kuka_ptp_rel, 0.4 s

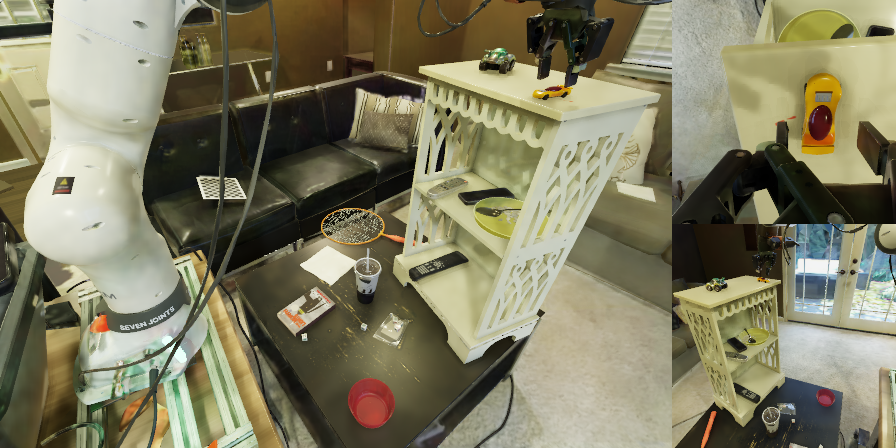R joints -7 27 -8 -64 3 107 0, 745 -158 775, 25 -5 -97, 21 98 0, 52. Camera 83 -496 912, 41 70 -59, 86 -51 -2

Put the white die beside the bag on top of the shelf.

PTP_REL {A1 2.39, A2 -20.97, A3 -0.33, A4 -28.16, A5 -3.73, A6 6.90, A7 -0.15}
GRIP(52.4)
